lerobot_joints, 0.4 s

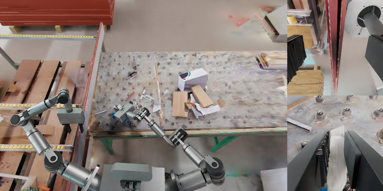R joints 163 -109 -104 -50 20 56 3, 491 188 66, 51 62 -59, 77 -64 -1, 17. L joints 5 23 -33 -105 -129 112 -73, 252 411 186, -43 -4 -90, 7 -100 1, 71. Camera -106 -36 1238, 53 1 -85, 5 -100 2
{"right_j1.pos": 162.7, "right_j2.pos": -108.8, "right_j3.pos": -104.0, "right_j4.pos": -50.2, "right_j5.pos": 19.8, "right_j6.pos": 56.4, "right_j7.pos": 2.9, "right_grip.pos": 24, "left_j1.pos": 5.5, "left_j2.pos": 23.2, "left_j3.pos": -32.7, "left_j4.pos": -104.7, "left_j5.pos": -129.5, "left_j6.pos": 111.6, "left_j7.pos": -73.0, "left_grip.pos": 99}

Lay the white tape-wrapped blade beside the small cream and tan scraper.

{"right_j1.pos": 165.0, "right_j2.pos": -109.5, "right_j3.pos": -105.1, "right_j4.pos": -42.2, "right_j5.pos": 20.8, "right_j6.pos": 49.5, "right_j7.pos": 2.4, "right_grip.pos": 16, "left_j1.pos": 5.5, "left_j2.pos": 23.2, "left_j3.pos": -32.7, "left_j4.pos": -104.7, "left_j5.pos": -129.5, "left_j6.pos": 111.6, "left_j7.pos": -73.0, "left_grip.pos": 99}
